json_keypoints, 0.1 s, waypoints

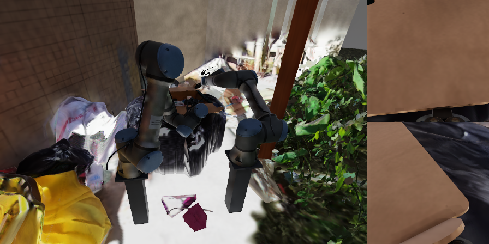R 881 -165 514, 4 87 -49, 95 -19 -25, 1. L 326 -25 537, 80 15 -59, 13 -99 -8, 0. Camera -803 140 1192, 85 -11 -52, -13 -99 0
{"right": {"points": [875.8, -268.8, 573.6, 871.2, -162.6, 517.0, 890.9, -166.5, 511.9]}, "left": {"points": [230.1, -43.3, 607.0, 326.9, -35.1, 535.9, 324.4, -15.3, 537.6]}}

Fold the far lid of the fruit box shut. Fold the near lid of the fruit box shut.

{"right": {"points": [876.2, -273.4, 643.6, 874.8, -167.2, 586.8, 894.1, -171.5, 582.1]}, "left": {"points": [242.6, -47.1, 681.6, 339.3, -39.6, 610.2, 336.7, -19.5, 611.7]}}
